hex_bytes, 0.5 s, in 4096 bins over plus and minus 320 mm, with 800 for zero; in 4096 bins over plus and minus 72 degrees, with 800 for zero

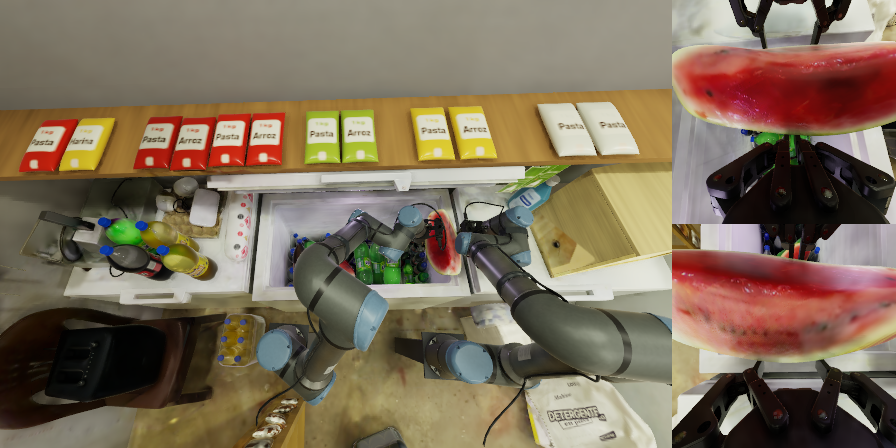R 507 1075 350, -26 97 1, -3 -2 100, 80. L 352 1074 356, 41 91 -1, -4 1 -100, 9. Camera 1627, -2 92 38, 100 2 0

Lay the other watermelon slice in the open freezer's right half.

9768709D27C77F686F1715AC7698827DE80187BE4D
